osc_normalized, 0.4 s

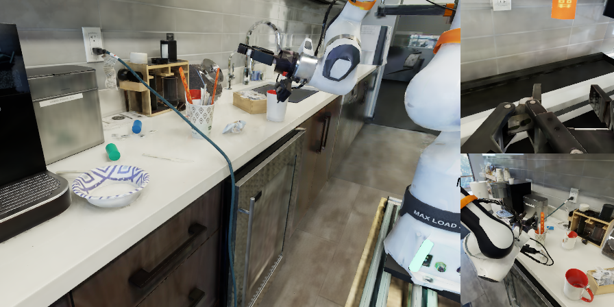R 552 -164 287, 84 49 25, -49 87 -5, 55. Camera 84 636 343, 48 -79 -39, -84 -54 5

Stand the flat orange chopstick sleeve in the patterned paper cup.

[-0.002, 0.000, 0.004, 0.000, 0.000, 0.000, -0.25]
